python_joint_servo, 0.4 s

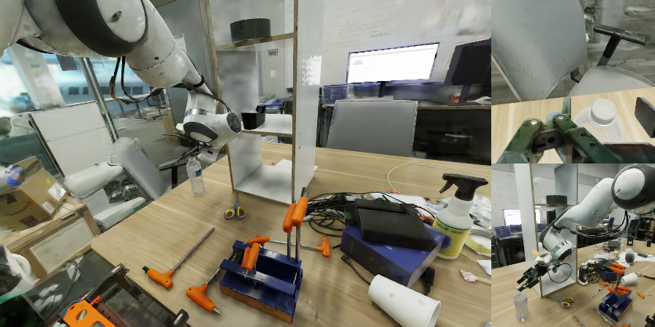R joints 6 44 12 -95 76 132 50, 665 347 207, 10 86 -50, 99 -11 1, 68. Camera 126 -340 534, 73 53 -43, 55 -83 -9
arm.servo_j([0.098, 0.763, 0.202, -1.659, 1.329, 2.296, 0.874])
arm.gripper.move(0.068)

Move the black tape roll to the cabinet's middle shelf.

arm.servo_j([0.107, 0.503, 0.126, -1.726, 1.060, 2.196, 1.115])
